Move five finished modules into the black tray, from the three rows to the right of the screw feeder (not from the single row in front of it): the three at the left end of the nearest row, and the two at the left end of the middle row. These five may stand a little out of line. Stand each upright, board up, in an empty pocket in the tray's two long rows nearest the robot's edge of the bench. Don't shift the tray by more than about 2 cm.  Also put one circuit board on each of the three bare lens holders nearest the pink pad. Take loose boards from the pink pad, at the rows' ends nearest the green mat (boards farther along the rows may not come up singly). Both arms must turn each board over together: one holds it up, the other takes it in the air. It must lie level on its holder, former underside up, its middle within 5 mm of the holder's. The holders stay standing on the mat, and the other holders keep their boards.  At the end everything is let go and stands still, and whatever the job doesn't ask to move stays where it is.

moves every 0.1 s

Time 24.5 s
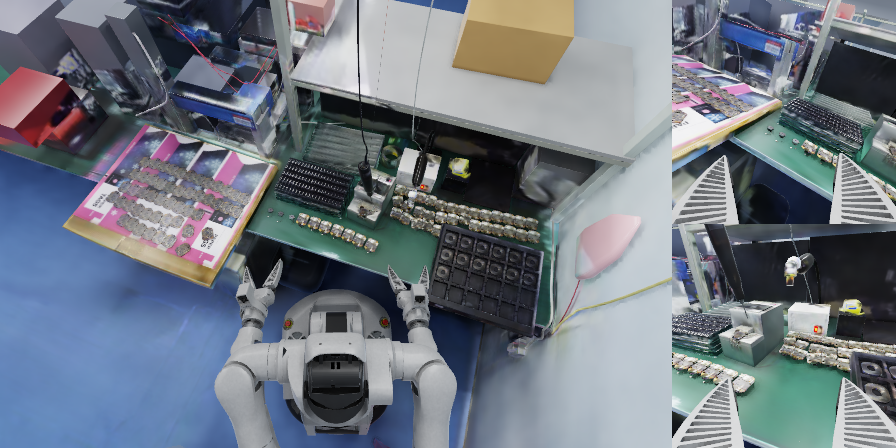C563 R562815367500537593600502499119e543771205 L433811366500535594595472511119e449771202

R504504510497498499495
R507508520495496499495
R507506530495494499490
R508507534494493499492
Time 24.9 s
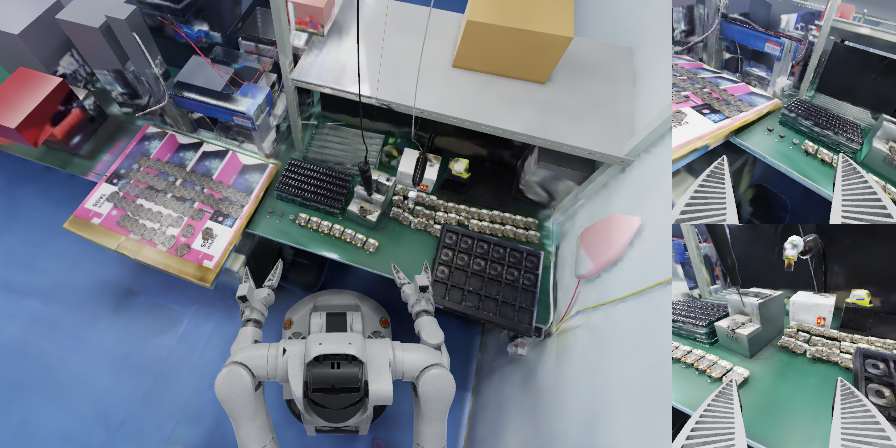C563 R566820374495545589600500505108e550788218 L433811366500535594595472511119e449771202

R508506536494493499490
R509506537494494499493
R510507538493493499490
R511507540493492498491
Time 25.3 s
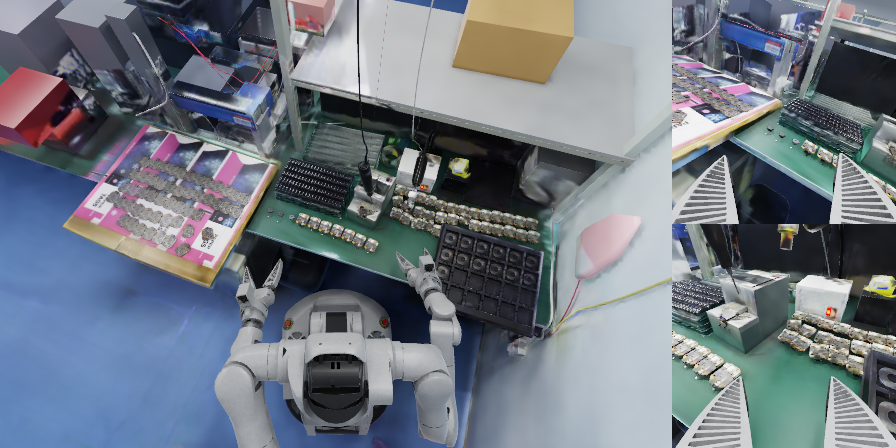C563 R570825387488555582599500515093e566806246 L433811366500535594595472511119e449771202

R514508544492492497490
R516510547491491497490
R517511550490491497490e574480571
R520513549489491497490e569468568
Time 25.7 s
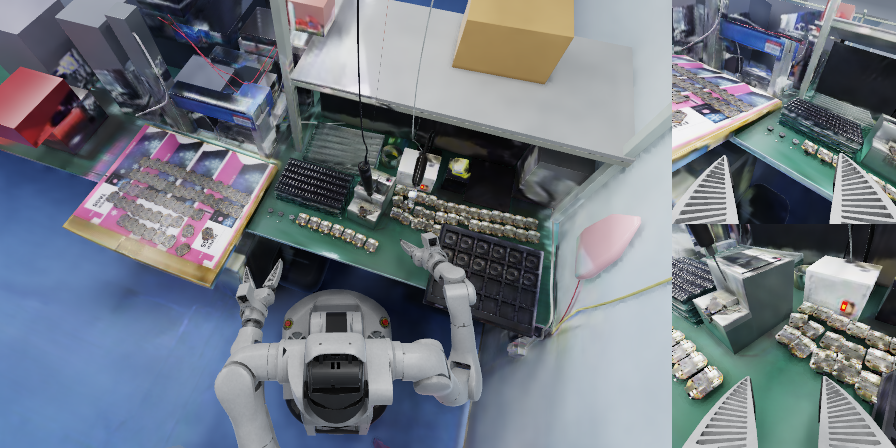C563 R573832404479567571596501527077e587805274 L433811366500535594595472511119e449771202

R521513555490492496490e552465571
R516508563493493496490
R502505561497497498491
R496502558501500499495
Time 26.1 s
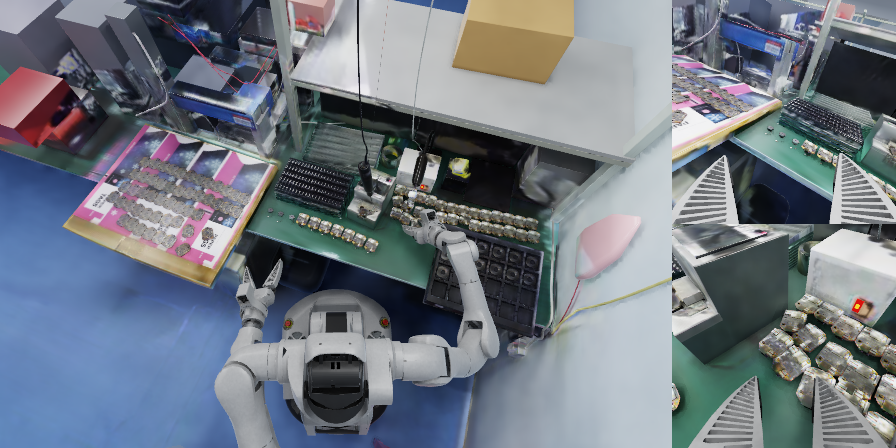C563 R574840425476575562593501535062e598795298 L433811366500535594595472511119e449771202

R493505544e495492530
R495507532e497494519
R498504517
R499499507
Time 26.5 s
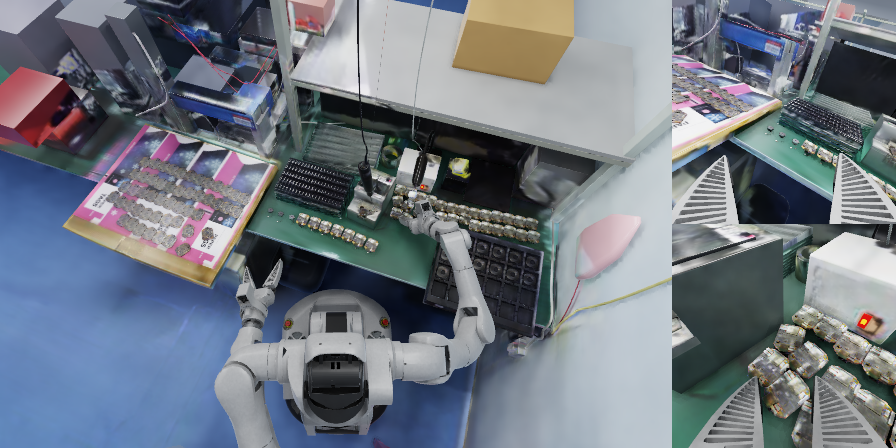C563 R572843435476574563594500535061e596794306 L433811366500535594595472511119e449771202

R499498502
hold
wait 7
R500506502
R500511503
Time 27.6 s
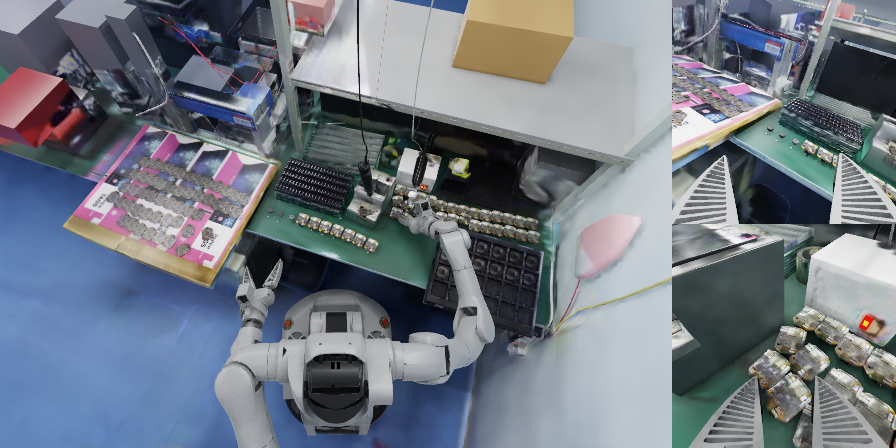C563 R572844436476574563594501535061e596794306 L433811366500535594595472511119e449771202

R502513502
R503513501
R503515499
R502516498
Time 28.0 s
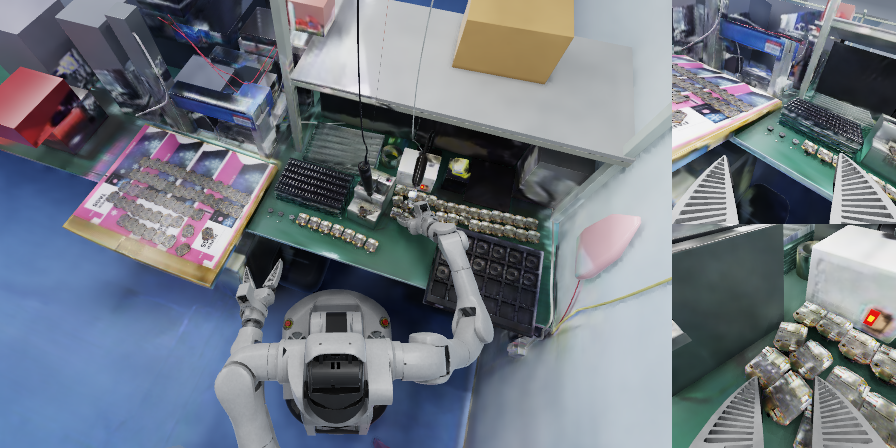C563 R571847437476573564594501535061e595795305 L433811366500535594595472511119e449771202

R503511498e504498497
R503506498e505497498
R504502499500501499495
R502501499500501499495
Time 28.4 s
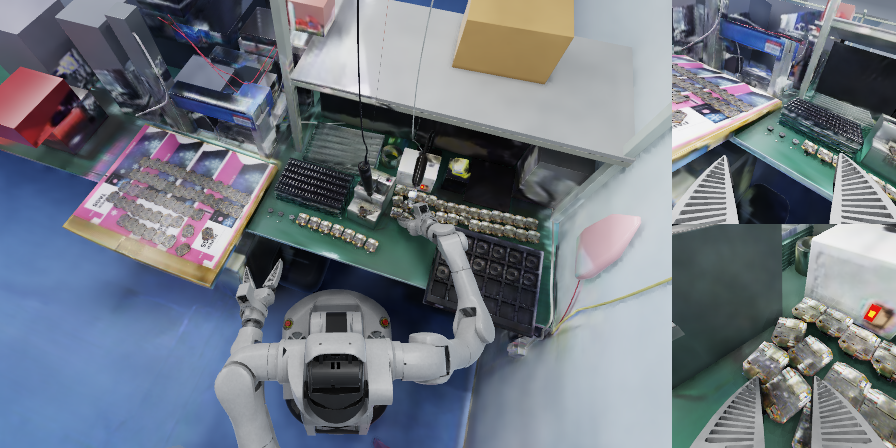C563 R572850437477573564594500535059e596794304 L433811366500535594595472511119e449771202

R500501498499500500490
R502503497499500500490
R502502498499500500490
R501501499500500500495
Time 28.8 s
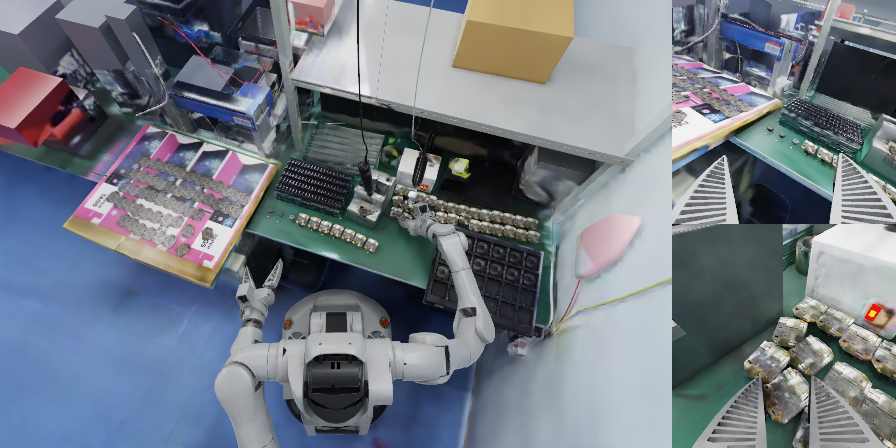C563 R572850437476574563594500535052e596794304 L433811366500535594595472511119e449771202

R501501499500500500495
R501501499500500500495
R501501499500500500505
hold
R500492499
R500482499
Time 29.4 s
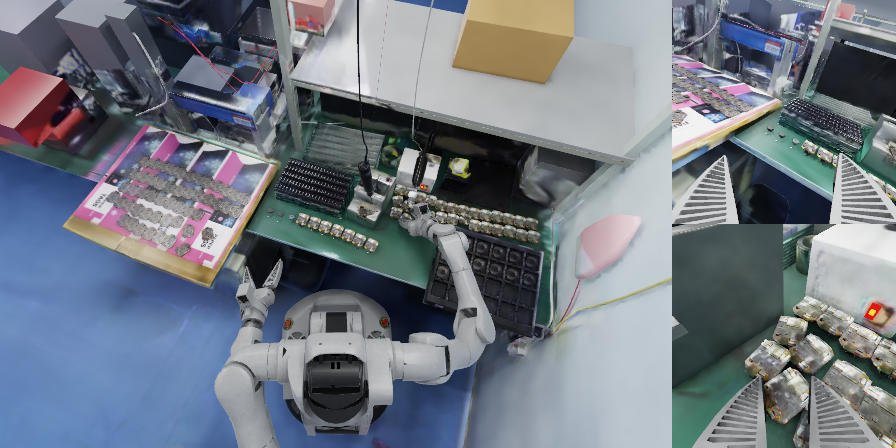C563 R572849436476574563594500535052e597794304 L433811366500535594595472511119e449771202

R504475496
R507472493
R517480473501498499500
R525487456500496499500e536482456
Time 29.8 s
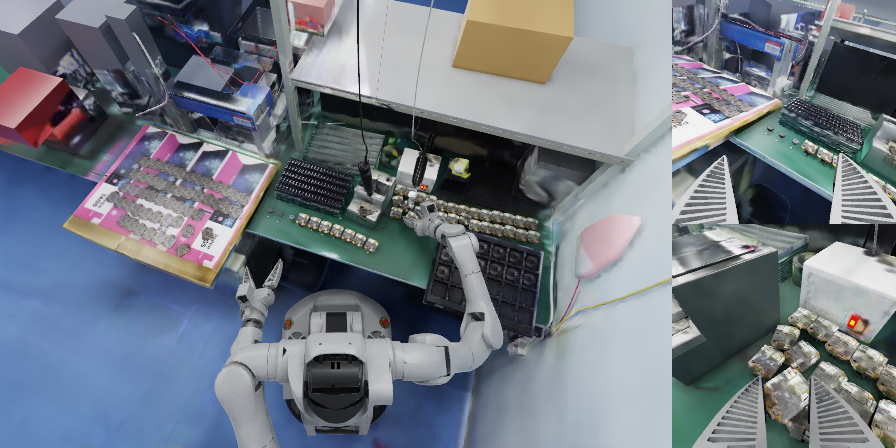C563 R577838429475573564593500536052e602791299 L433811366500535594595472511119e449771202

R528494447500495499500e538477445
R530495447500495498500
R525500444499495498500
R522502445498495499500
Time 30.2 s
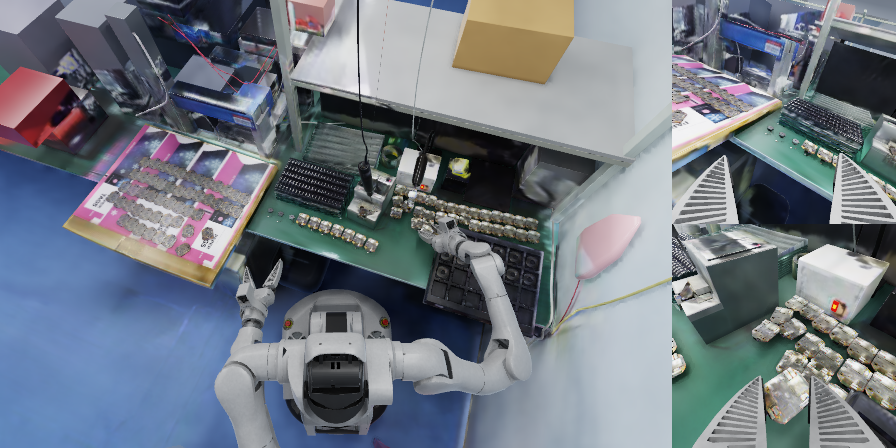C563 R589832410472572564591499541052e614783278 L433811366500535594595472511119e449771202

R525507443498495499500
R528508443499496499500
R528513439499496499500
R530513438499495499500
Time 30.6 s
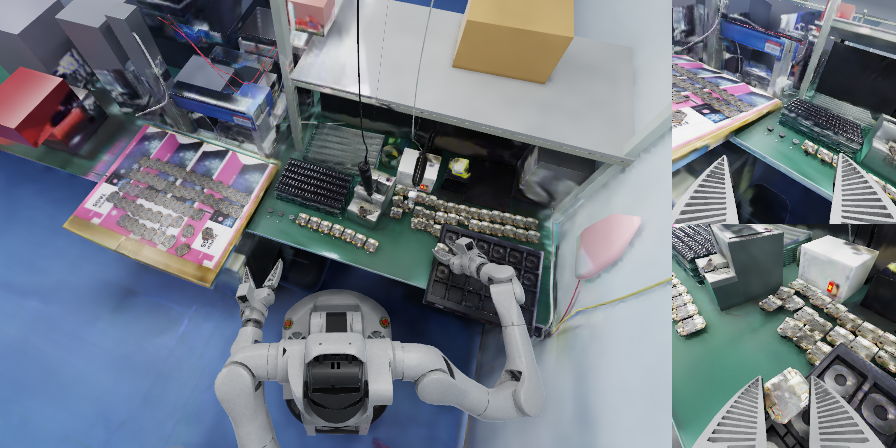C563 R602832389469572562588497547052e615778256 L433811366500535594595472511119e449771202

R531513438499495500500
R533512439499496500500
R535511440500496499500
R535510441500496499500
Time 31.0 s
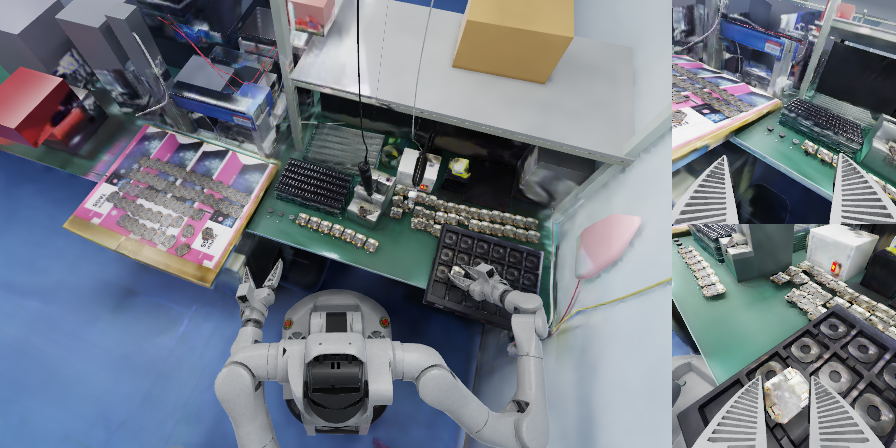C563 R615835366465571560585497553053e610774239 L433811366500535594595472511119e449771202

R533508444500496499500
R532507448501497499500
R525506460501498499500
R519504470500498499500e501483487
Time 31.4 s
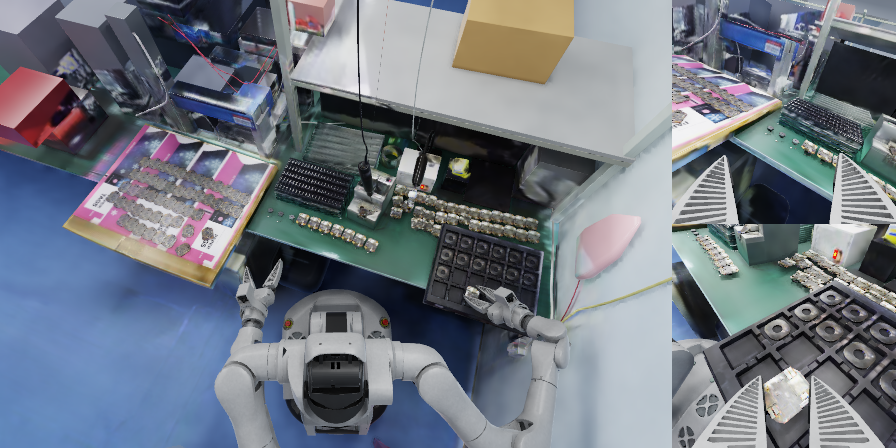C563 R626837348462571560583497556053e607772230 L433811366500535594595472511119e449771202

R510501485e505484492
R504501495
hold
R500498502
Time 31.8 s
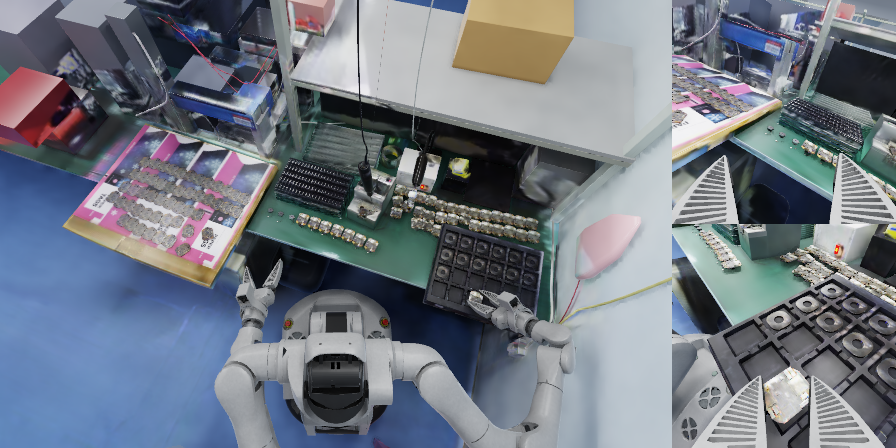C563 R628838345462572559582497557053e608769228 L433811366500535594595472511119e449771202

R500498501
R500498501
R500499501
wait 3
R500505501
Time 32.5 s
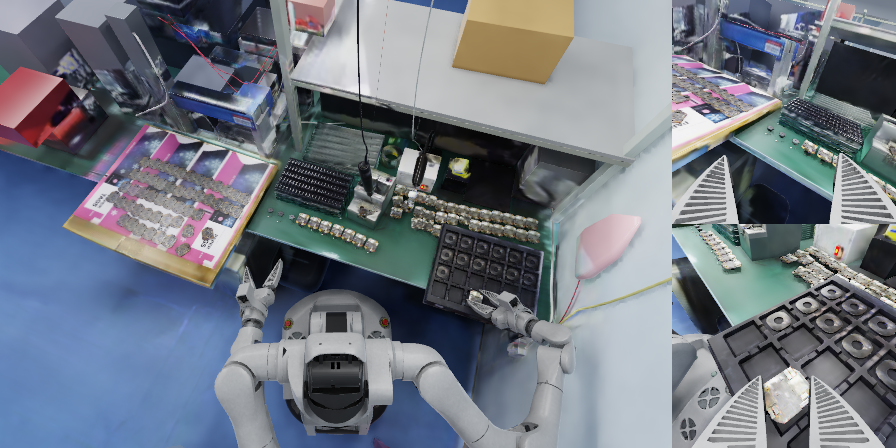C563 R628838345462571559582496557053e608769228 L433811366500535594595472511119e449771202

R501511502500499500500
R501515502
R502515503500498499500e507494505
R502510502500498499514e508489503
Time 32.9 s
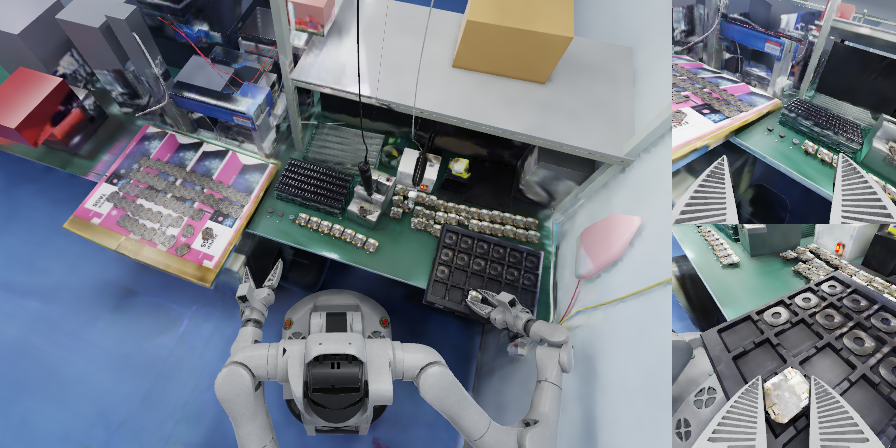C563 R628842347462571559581495558055e609769230 L433811366500535594595472511119e449771202

R500505498499499500510
R499503497499500500506
R498503498
R498502499
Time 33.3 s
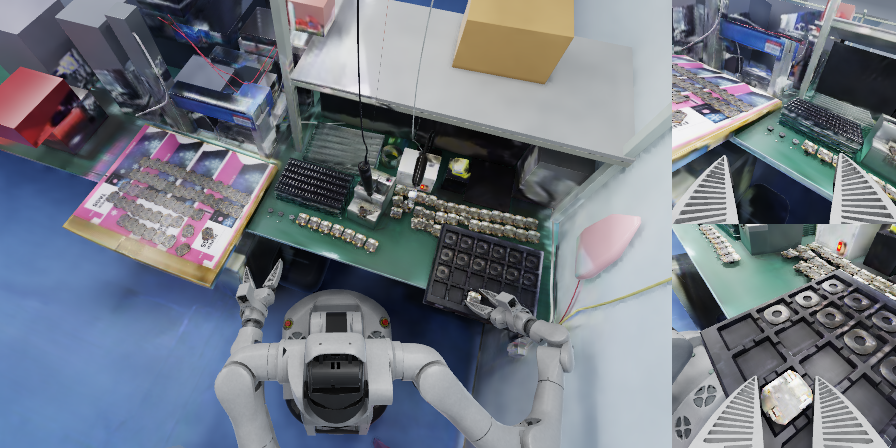C563 R628842346462571559581495559062e610767230 L433811366500535594595472511119e449771202

R499502499
R499502499
R499502499
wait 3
R500488500
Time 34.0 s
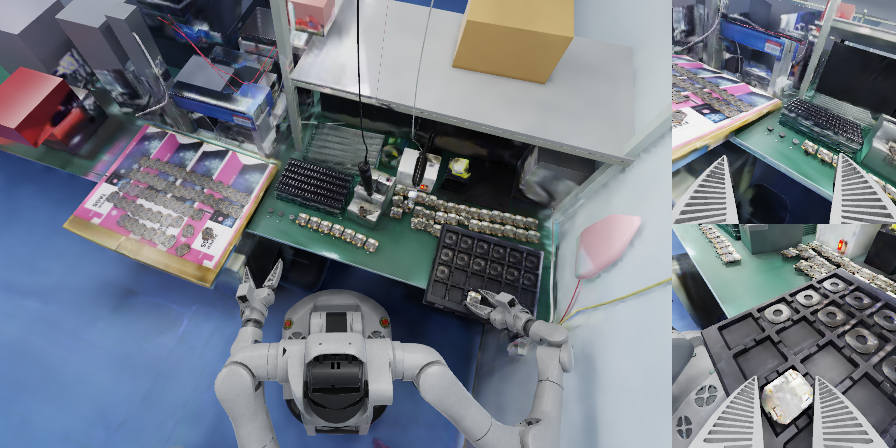C563 R628842346461571558581496559062e610766230 L433811366500535594595472511119e449771202

R500475500
R491472516
R481478531500499501500e513488511
R473485548501498501500e518493523
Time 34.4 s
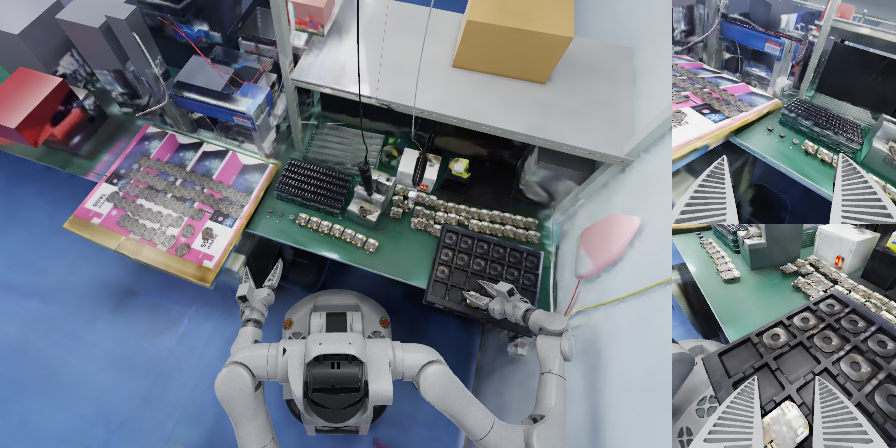C563 R623833355461571558581496559062e613763233 L433811366500535594595472511119e449771202

R469493556501498501500
R465495561
R465493564502498501500
R465492564502497502500
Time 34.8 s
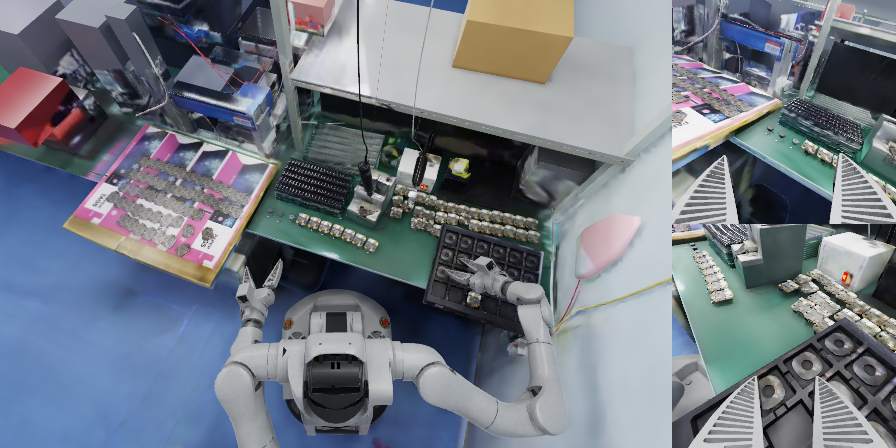C563 R609833377458570558580498560062e619763248 L433811366500535594595472511119e449771202

R468490565502498501500
R471490562503499500500
R472491559503498500500
R480492546
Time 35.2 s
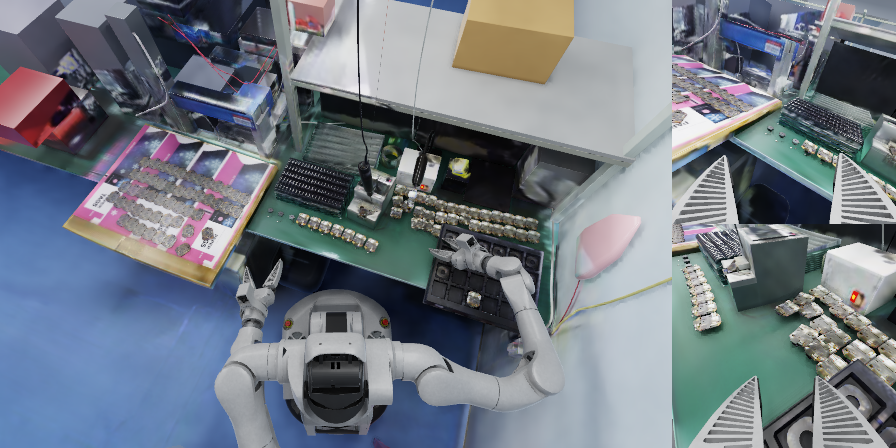C563 R597833398456569558579500561062e624762266 L433811366500535594595472511119e449771202

R487489538503499500500e502500531
R490492527e499506522
R493486527503500500500
R494490522
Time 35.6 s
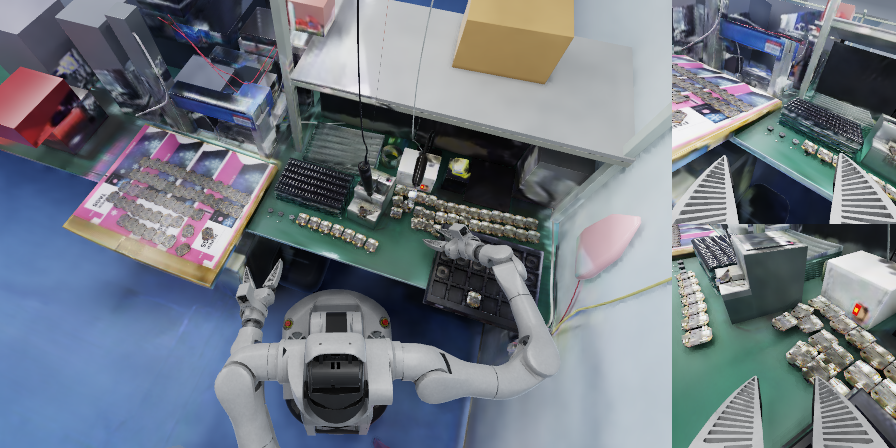C563 R592833407455568557578500562062e624762275 L433811366500535594595472511119e449771202

R495493519
R494493519502499500500e498508513
R494494519e496514513
R494486524504500501500
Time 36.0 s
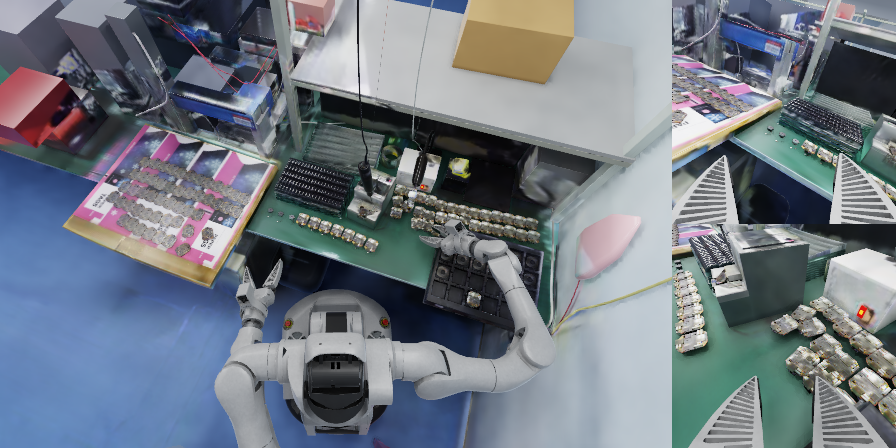C563 R589835411454568557578500563062e623764280 L433811366500535594595472511119e449771202

R495488522504500500500
R495491521
R494491521e492520515
R494488523503500501500e489527515
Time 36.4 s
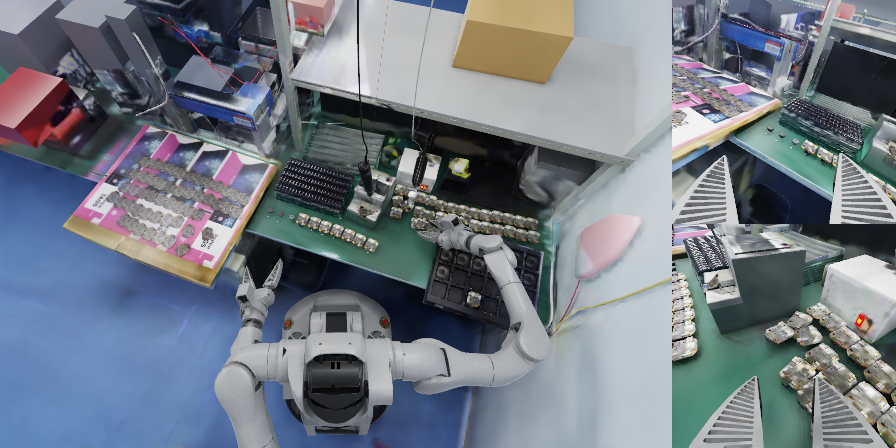C563 R587835417455568558578499563062e622767285 L433811366500535594595472511119e449771202

R490493520502499502500
R493494519
R496493519
R495494518e489517515
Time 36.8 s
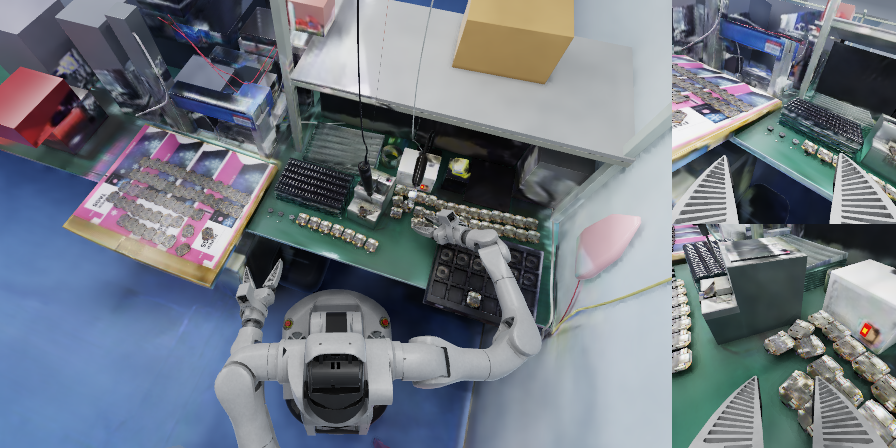C563 R584835423453567557577499563062e619773290 L433811366500535594595472511119e449771202

R495495518e488518515
R490496522502500502500
R489499524
R487497532
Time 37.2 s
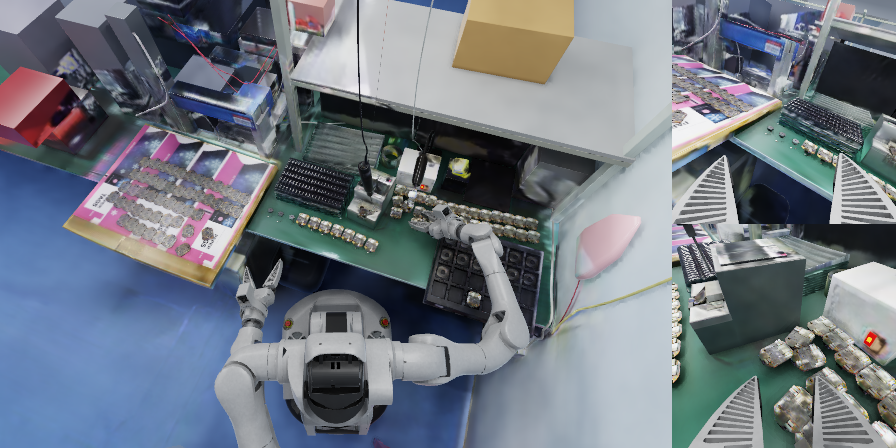C563 R579837430453567557577500564062e613779298 L433811366500535594595472511119e449771202

R484497539502499501500
R481496544503499502500
R479493547504499502500
R478495545503499501500
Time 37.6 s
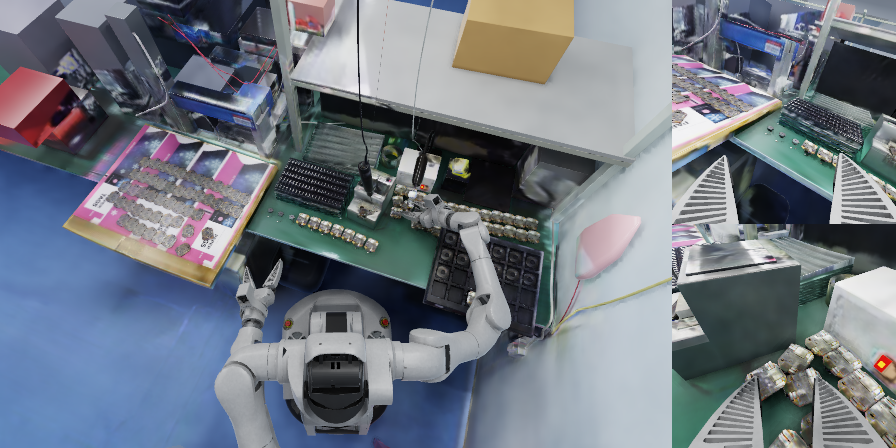C563 R572841444451566557577501564062e604782312 L433811366500535594595472511119e449771202

R478496544503499501500
R481498539
R484500532
R490498519
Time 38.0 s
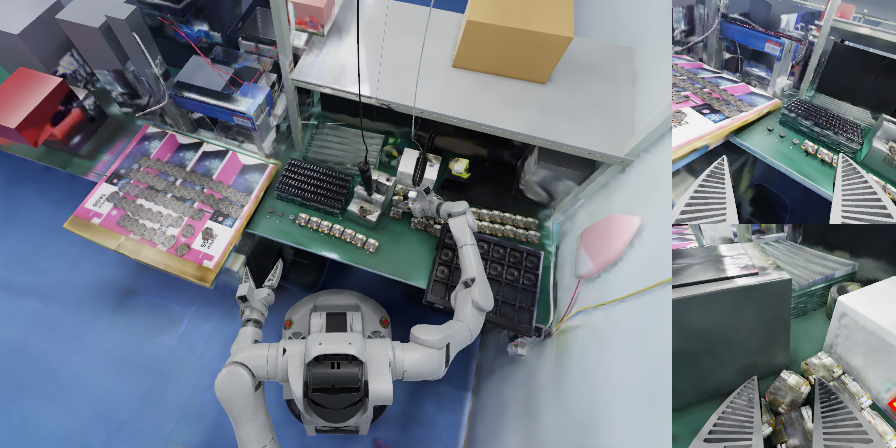C563 R565843456450564558576501565062e595783323 L433811366500535594595472511119e449771202

R495494509
R500496504
R501498502
R500497502
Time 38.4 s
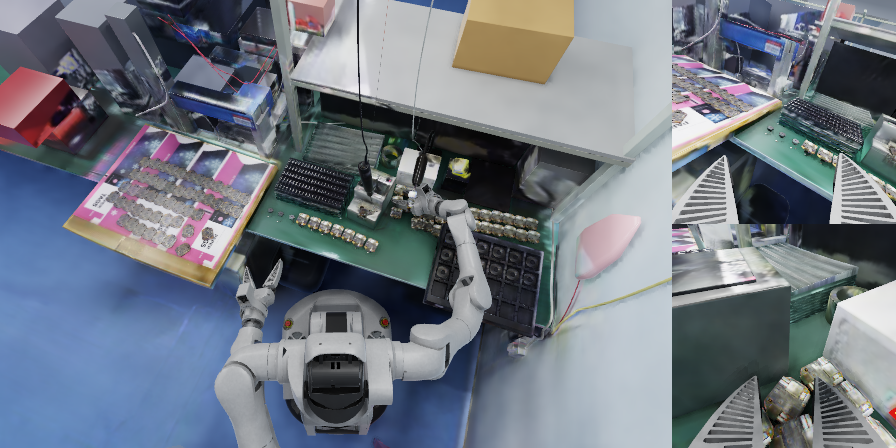C563 R565842457450564558576501565062e593782325 L433811366500535594595472511119e449771202

R500497502
R500497501
hold
hold
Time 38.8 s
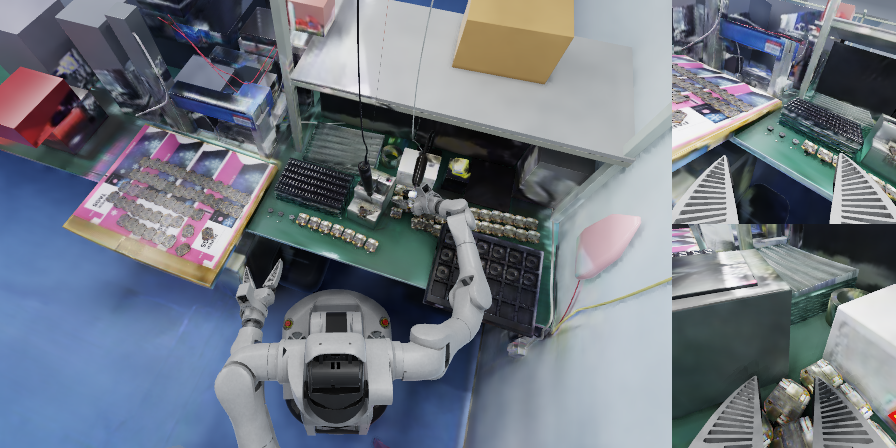C563 R565842458450564559576500565062e593782325 L433811366500535594595472511119e449771202

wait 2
R502506500
R503512500
R502516499
R500517498
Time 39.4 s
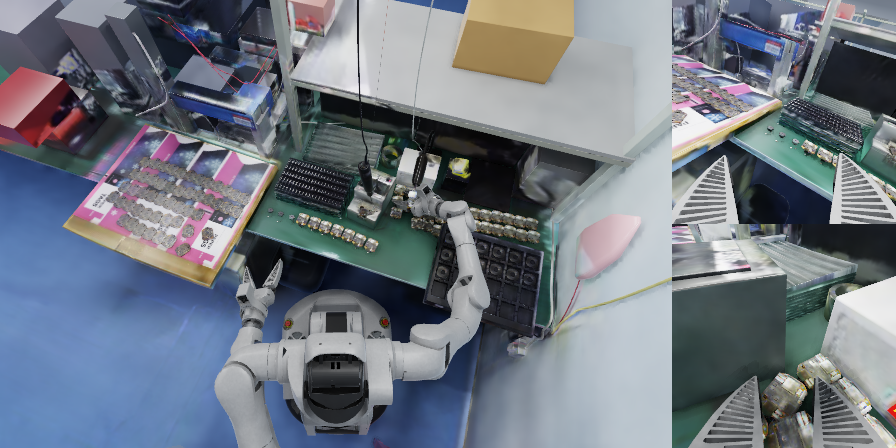C563 R566845458450563559576499565062e592783325 L433811366500535594595472511119e449771202

R499516498
R499516498
R499511498
R498505498
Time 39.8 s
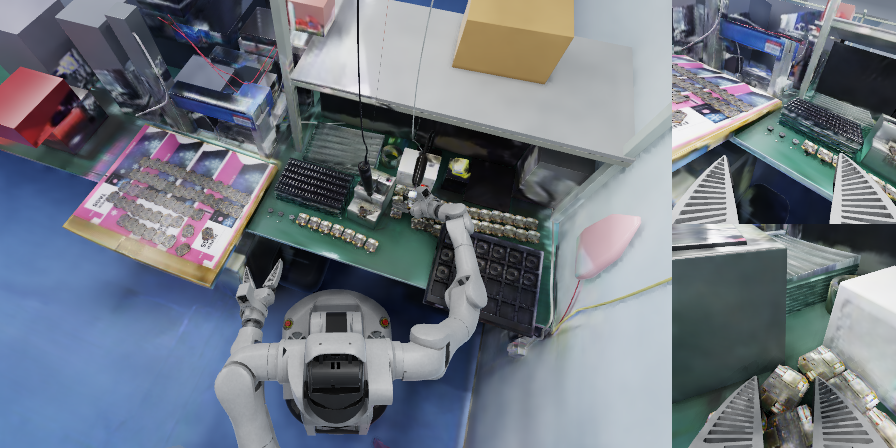C563 R566849458450564559576500565062e591784325 L433811366500535594595472511119e449771202

R499503499499500500495
R499503499499500500495
R500502499499500500490
R500501499500500500490
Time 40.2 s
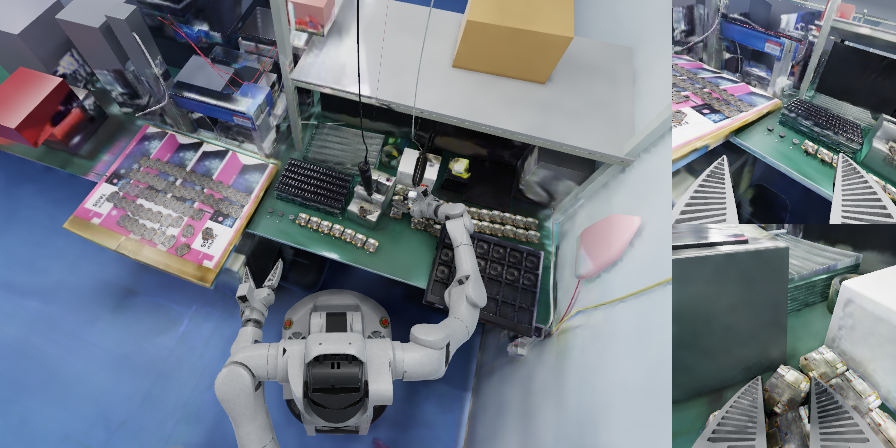C563 R565849458450564559576500565052e591784326 L433811366500535594595472511119e449771202

R500501499500501500490
R500502499500501500490
R501501499499500501495
R501501500499500501495
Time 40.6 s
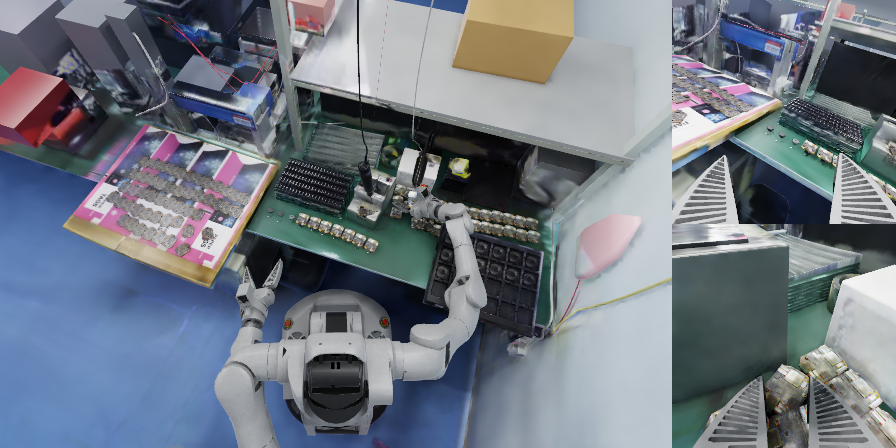C563 R566850458450564558576500565050e591784326 L433811366500535594595472511119e449771202

R500501500500500500495
R500501500500500500505
hold
hold
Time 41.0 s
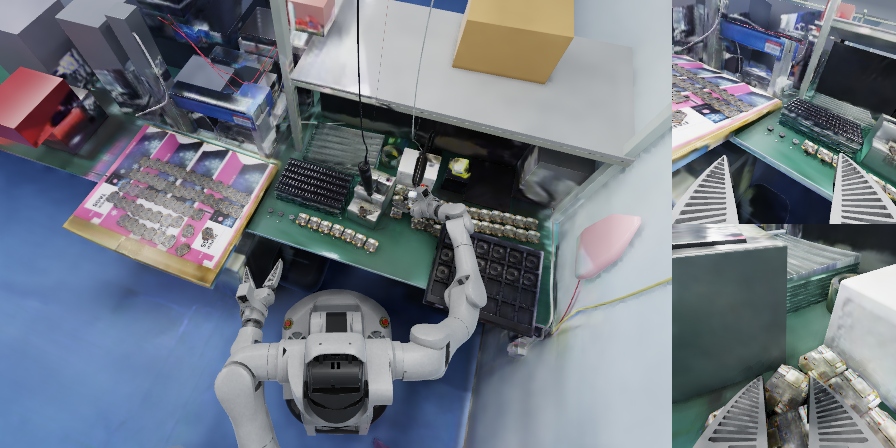C563 R566850458450564559576500565050e591784326 L433811366500535594595472511119e449771202

hold
hold
R499491499
R499482499
R502475495501501500500
